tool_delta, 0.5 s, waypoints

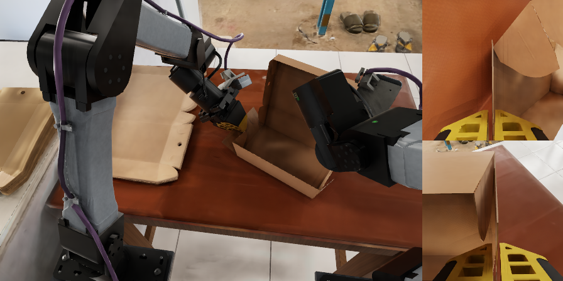R 238 430 329, 52 56 65, 79 -3 -61, 2. L 29 514 406, 67 66 -32, 53 -74 -41, 1. Camera 542, -6 81 58, 100 8 0

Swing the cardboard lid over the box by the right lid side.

R487504480498529504498 L503499500501503495499
